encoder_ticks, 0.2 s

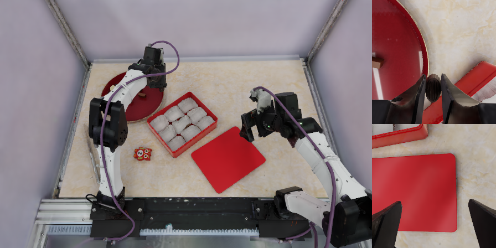R joints 13 62 51 -37 -19 -10, 265 -197 167, 53 46 -71, 54 -83 -14, 88. L joints -16 123 105 -34 -3 -13, 522 157 108, 60 -13 -79, -7 -99 11, 20. Camera -158 16 959, 49 3 -87, 1 -100 -3
2191,2752,2627,1628,1833,1936,88,1861,3445,3245,1663,2019,1898,20

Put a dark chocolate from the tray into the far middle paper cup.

2191,2752,2627,1628,1833,1936,89,1821,3366,3207,1694,2032,1877,15
